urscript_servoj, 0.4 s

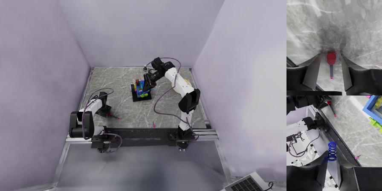R joints 29 110 114 -73 -45 11, 276 -9 260, -12 74 -66, 40 -57 -72, 20. L joints 0 75 35 -46 -13 -70, 188 310 20, 8 22 -97, 94 -34 0, 47. Camera -196 22 937, 53 -3 -85, -2 -100 2
servoj([0.5020, 1.9208, 1.9913, -1.2790, -0.7874, 0.1900]) # right
rq_move(197) # right
servoj([-0.0082, 1.3111, 0.6181, -0.7946, -0.2220, -1.2178]) # left
rq_move(115) # left

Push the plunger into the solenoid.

rq_move(255) # right
servoj([-0.0172, 1.3151, 0.6171, -0.7907, -0.2215, -1.2197]) # left
rq_move(126) # left
